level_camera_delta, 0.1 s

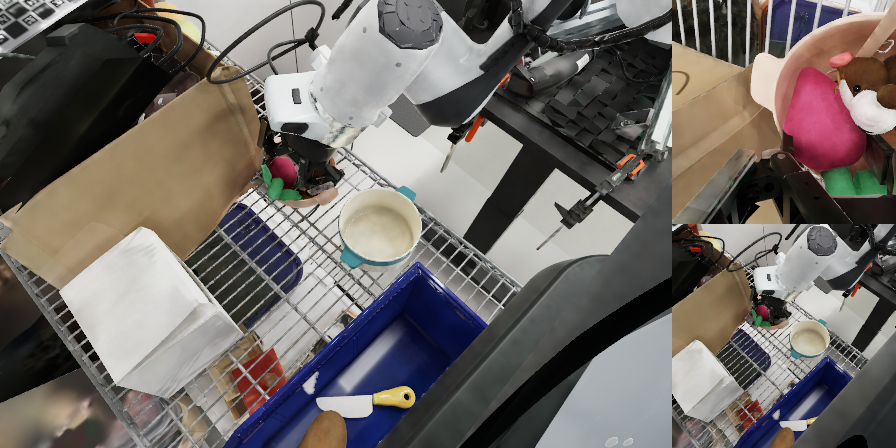R -87 559 373, -46 88 8, 73 43 -53, 53. Camera 611, 0 89 45, 100 0 0

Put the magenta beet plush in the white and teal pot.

R496476497500501500460
